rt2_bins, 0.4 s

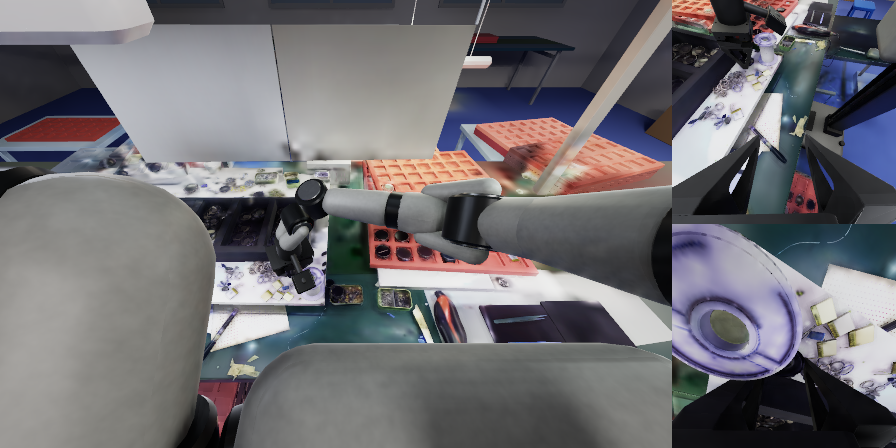R 415 171 98, 8 3 -100, -45 89 -1, 45. L 231 363 170, 26 -74 -61, -94 -34 1, 55. Base. Camera 65 60 635, 69 0 -72, 0 -100 0

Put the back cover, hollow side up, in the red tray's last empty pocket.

0 129 121 170 140 108 114 147 128 128 128 128 128 128 96 128 128 128
